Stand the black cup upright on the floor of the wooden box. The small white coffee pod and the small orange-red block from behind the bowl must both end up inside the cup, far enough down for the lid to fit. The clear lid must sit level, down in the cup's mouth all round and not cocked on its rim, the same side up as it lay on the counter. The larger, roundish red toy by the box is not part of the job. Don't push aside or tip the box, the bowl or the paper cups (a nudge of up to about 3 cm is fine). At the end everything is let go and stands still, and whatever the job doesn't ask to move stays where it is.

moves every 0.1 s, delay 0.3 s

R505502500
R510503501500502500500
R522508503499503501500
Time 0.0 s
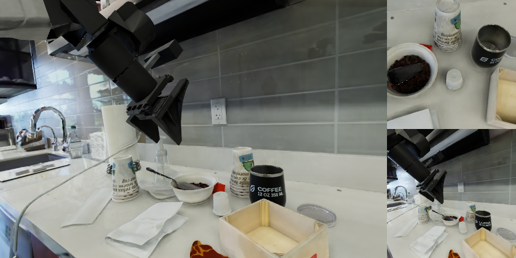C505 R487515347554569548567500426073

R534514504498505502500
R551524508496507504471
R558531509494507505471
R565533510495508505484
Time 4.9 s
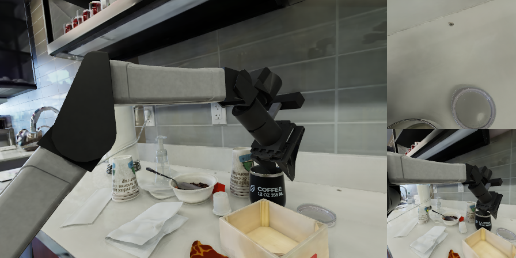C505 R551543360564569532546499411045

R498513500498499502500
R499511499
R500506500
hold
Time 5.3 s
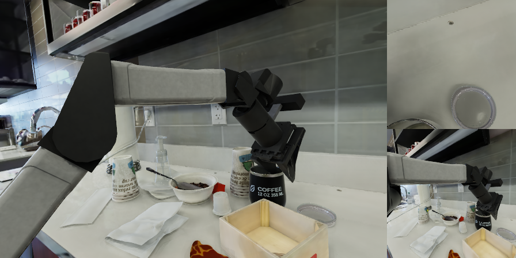C505 R551544360564570532546499411045

hold
R500498500
R500498501
R500498500
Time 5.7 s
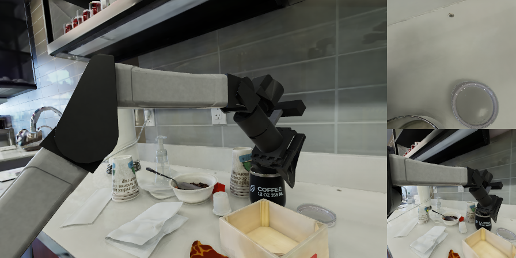C505 R551547360562572531546498411045

hold
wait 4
R500498500500500500460
R500498500500500500460
R500498501500500500471
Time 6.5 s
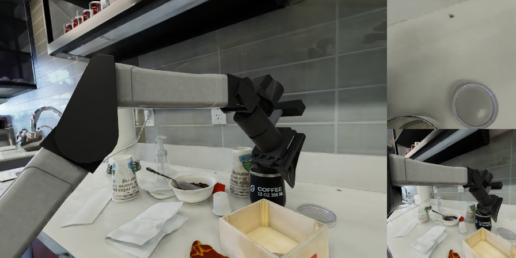C505 R551547360563571531547498412045

R500498501500500500493
R500498501501500500495
R500498501501500500495
R500498501500500500495
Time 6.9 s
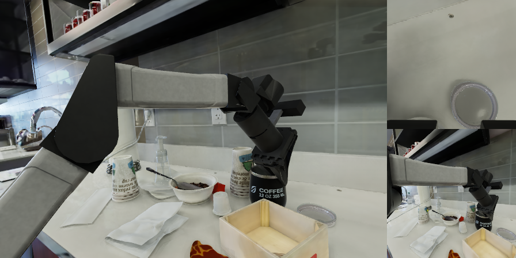C505 R551547360563571531547498412006

R499492500501500499495
R499485500502500498495
R497468499504500494495
R495450497506500491495
R493429496508500488495
R492409496510500484495
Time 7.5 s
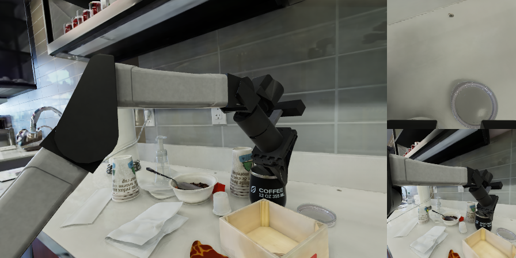C505 R551547360562572531547498412006

R493396495511500482495
R496390495512500480495
R493401485510502484495
R489416474506504488495
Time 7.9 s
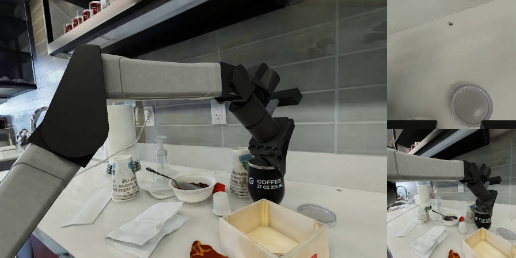C505 R550538359565568533547498412006

R485439456502507495495
R484455444499509499495
R482472438497511503495
R483480439496511503495
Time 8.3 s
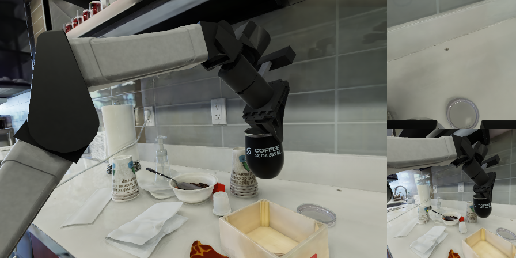C505 R547520355570563534545498411006

R482490447496510504495
R480502452495509506495
R485503465496507504495
R488500475497505502495
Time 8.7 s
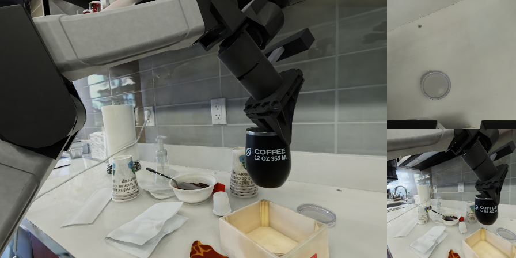C505 R542519336566572522535497406006

R491489486499503498495
R492481492501501496495
R493477494501501495495
R493477494501501494495
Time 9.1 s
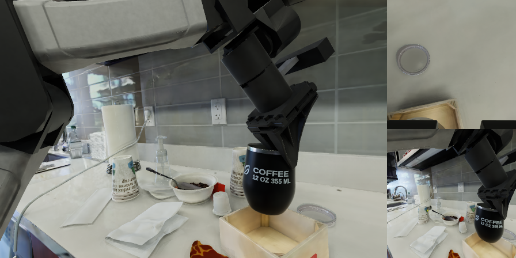C505 R539526326559580514529495404006

R494477494502501494495
R495477495502501494495
R497479496501501494495
R499487497501501496495
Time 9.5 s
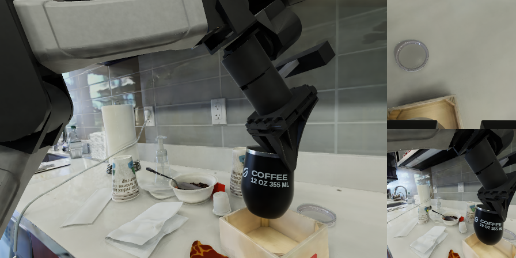C505 R538526325558581513529495404006

R501496499
R501502500
R501504500
R501504500
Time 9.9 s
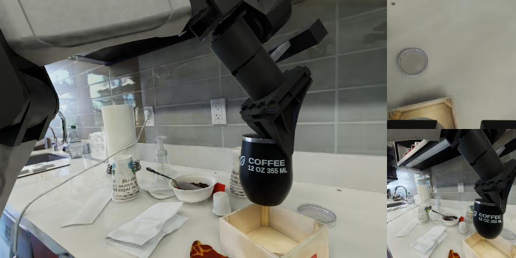C505 R536520324563577514528495404006

R501504500
R501504500
R501504500
R501504500
R501504500
R500504501
R500510503499499500495
R500515504
R497526504498499499495
R495527504498499496495
R493527502498499495495
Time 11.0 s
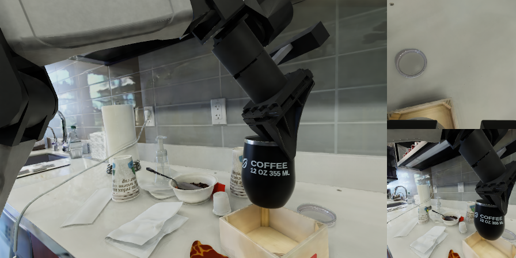C505 R538523324562577513527494404006

R492526502499498496495
R492519504499498497495
R493513506500498497495
R494504506501498496495
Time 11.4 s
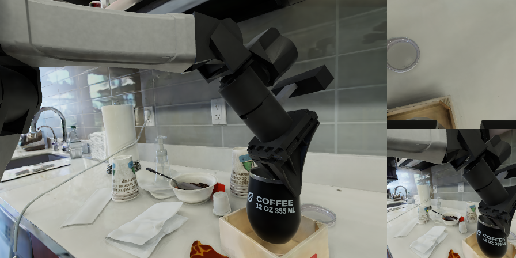C505 R539538323563577511526492404006

R495499507501498496495
R494501507
R494503507
R494503507
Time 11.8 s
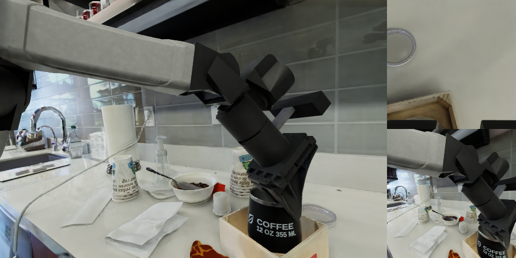C505 R538545323565575510526491404006

R494503507
R494503507499497501495
R494503507499497502495
R494503507
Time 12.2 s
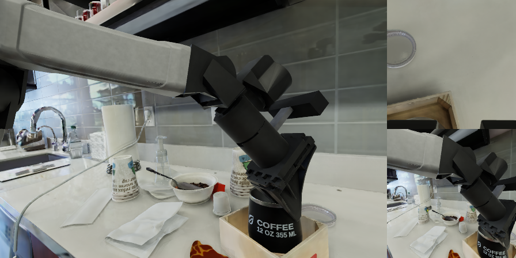C505 R538545323566574511526491404006

R494502507
R494502507
R495502506
R496503505
R496503503
R497503503
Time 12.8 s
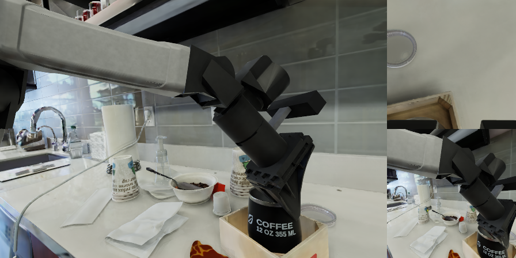C505 R538545323566574510526490404006

R498502503
R498502503
R499502502
R500502502
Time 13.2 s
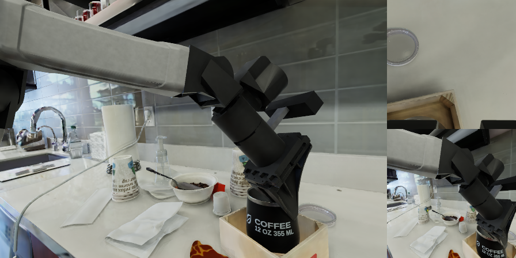C505 R538545323566574510527489404006

R500502502
R500502502
hold
hold
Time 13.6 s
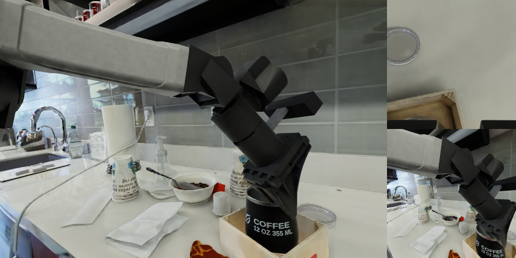C505 R537545324566575511527490404006

hold
hold
hold
hold
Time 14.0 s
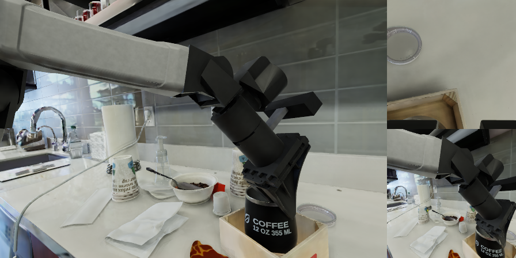C505 R537545324565575512528490404006

R501501499500501500521
R501501499500501500521
R501501499500501499517
R504498496
R504498494499503498500
R504498494499503498500
R503498494499502498500
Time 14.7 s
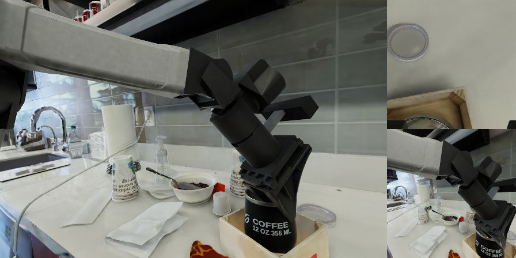C505 R536546326564576514530492405027

R503498494
R500493495500502498500
R499486496501501497500
R496468496503501493500
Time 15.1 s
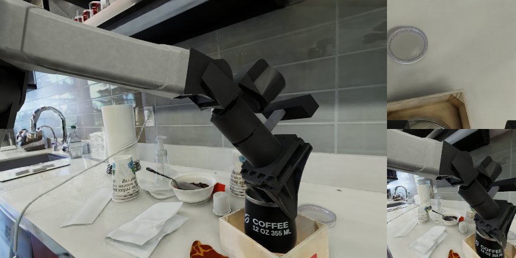C505 R537546326565575513530491405026

R493451496504501489500
R488440499505499487500
R485438503505498488500
R478455517503494495500
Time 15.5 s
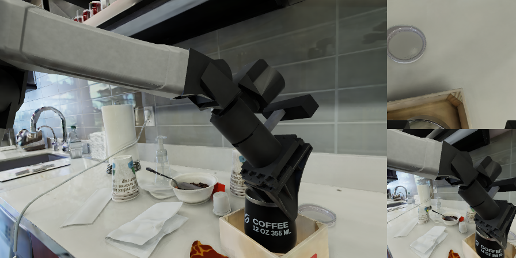C505 R536545325566574513529491405026

R474470533502490502500
R470476551502486506500
R469478561502484508500
R473493559502484509500
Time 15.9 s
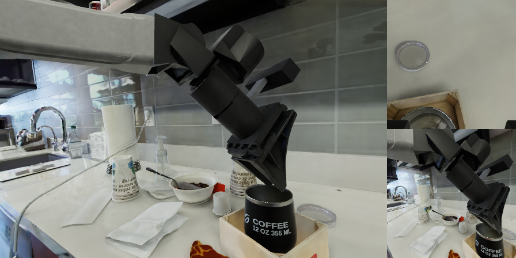C505 R531533326569571515531491405026

R475508553502486509500
R475525549500487510532
R473534549499486511532
R473536547499487510519
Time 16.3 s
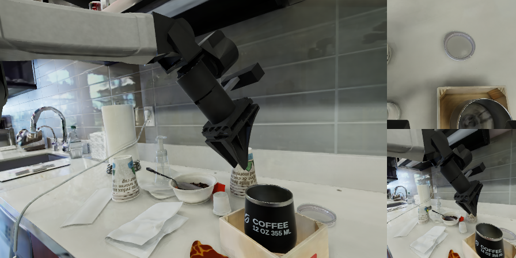C505 R521530343558578525547493412026

R474536543500488510500
R480527531500491508500
R485521522500494507500
R491512513501497505500
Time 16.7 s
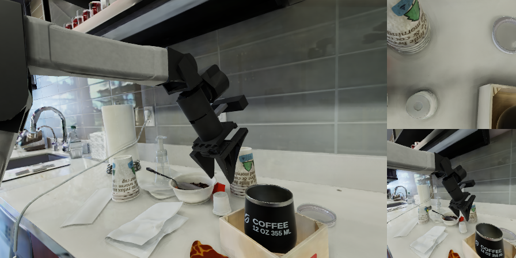C505 R513541358545584529559496420059

R494505508501498503500
R496502506
R496501506
R496501506
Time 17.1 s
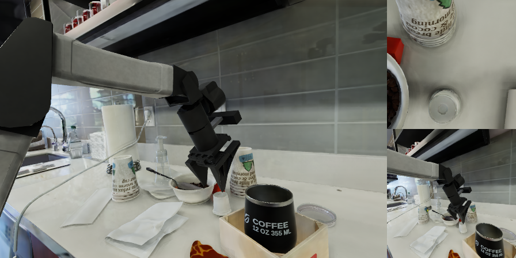C505 R510548363539587530564498423058

R496501506
R497501505
R498500504
R499499502
R500498501
R501497501
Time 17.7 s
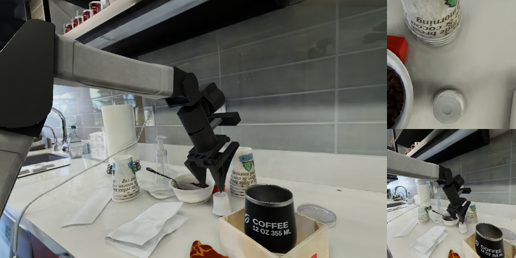C505 R509548364537587531565500424058

R501497501
R501497501
R501497501
R501497501
R501498500
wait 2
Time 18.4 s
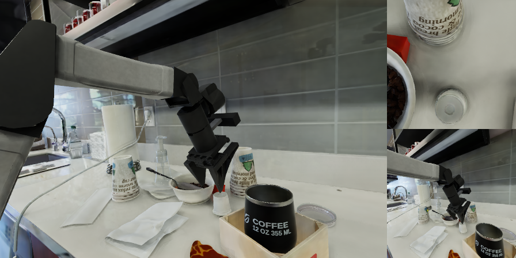C505 R509548365537587532565500424058

hold
R504502504
R507505507501500499500
R512511515
R516516520
R515519518
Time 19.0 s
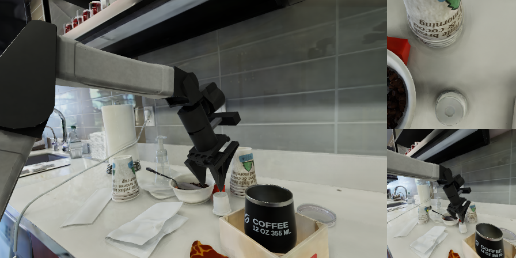C505 R509548365537587532565500424058

R510519512499500500500
R505516506499500501500
R504512504499500501500
R503508503
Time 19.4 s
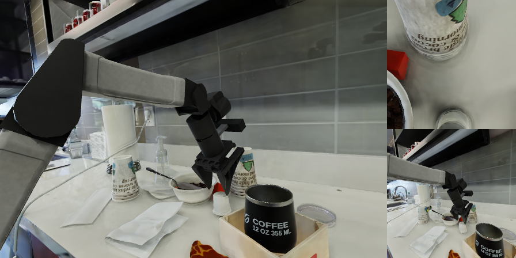C505 R513554370537587532565500424058

R503505503
R503503502
R503503502
R502503502
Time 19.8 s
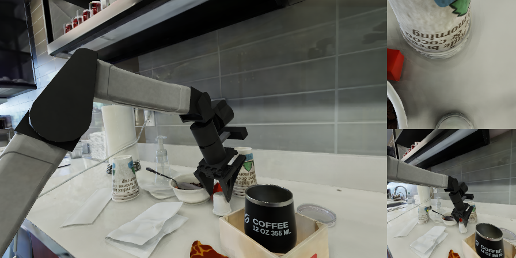C505 R514558371535589530565500424058

R501504501
R501504500
R501504500
R501504500
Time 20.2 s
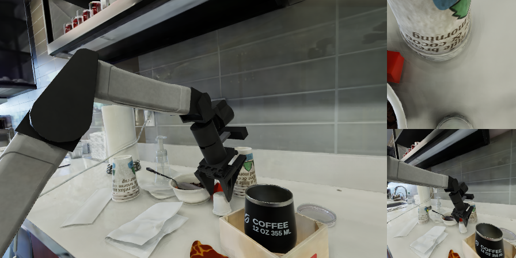C505 R514558372535588531565500424058

R501504500
R500504500
R499504499
R499504498
R499504498
R499504498
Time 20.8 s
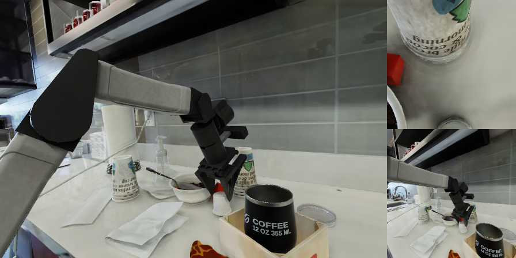C505 R515558372536588532565500424058

R499504498
R499504498
R499503498
hold
hold
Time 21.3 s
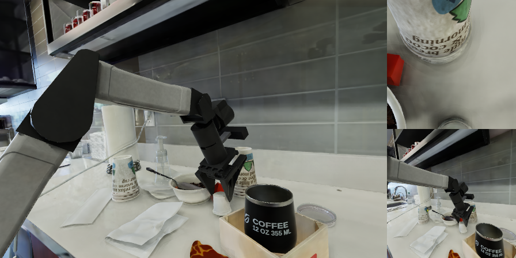C505 R515558372536588531565500424058

hold
hold
R500499500499500500465
R500499500499500500465
R500499500500500500480
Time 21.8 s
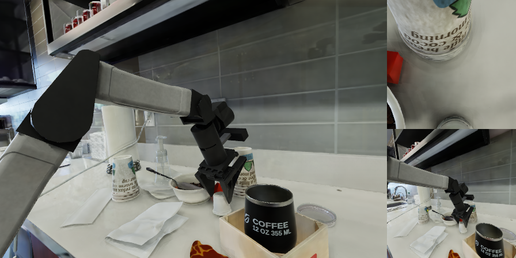C505 R515559372535588531565500424058

R501498500500500500493
R500498500500500500493
R500498500500500500493
R500493500
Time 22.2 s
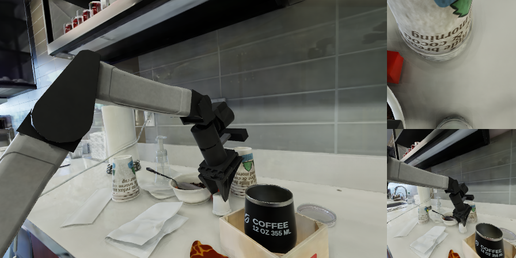C505 R514559372535588531565501424030

R500488500502500498490
R504473500505501495490
R506458498507502493490
R509437488508504491504
R512415480510506489500
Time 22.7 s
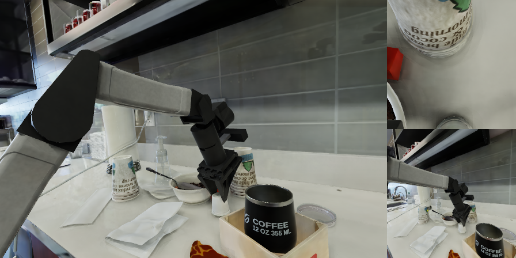C505 R514559371534589530565501424030

R518398473512508487500
R522392467512510486490
R520405467510509488490
R516420471508508490504
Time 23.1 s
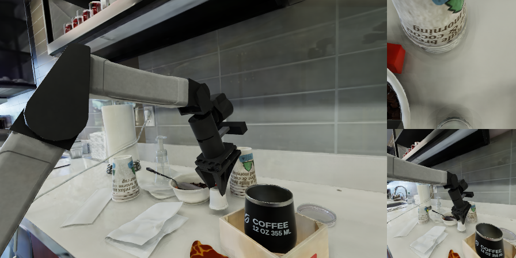C505 R513551368535589530564501423030

R514444470506508492500
R518468470504509495500
R519492456499512501490
R522495448499514501490
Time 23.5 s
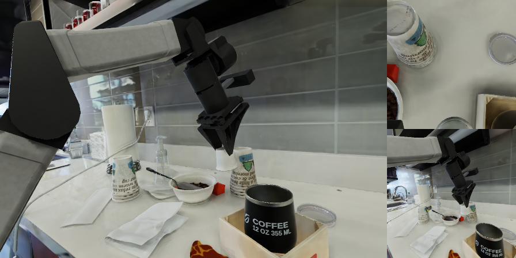C505 R518523358545583532557501418030

R522497448499515501504
R518499450499514502500
R511499462499510501500
R508498474500507500490
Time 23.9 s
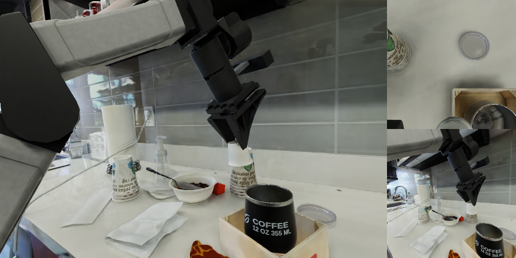C505 R523520344548584526546501411030

R503498485500504500490
R501495491500503499504
R500495493
R500495493
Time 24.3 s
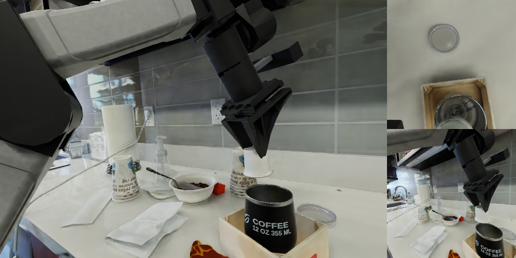C505 R527522333548586520537501407030

R501495494500502499490
R501495494
R501494494501502498504
R502494496
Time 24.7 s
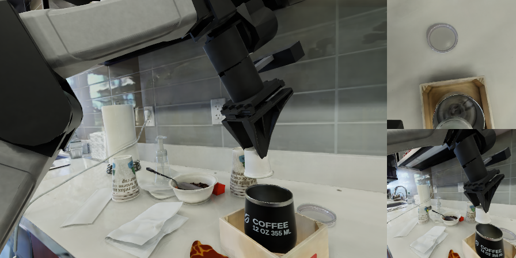C505 R527522333547586520537501407030

R501494498
R498495498500500499490
R498494499
R498494499500499499504
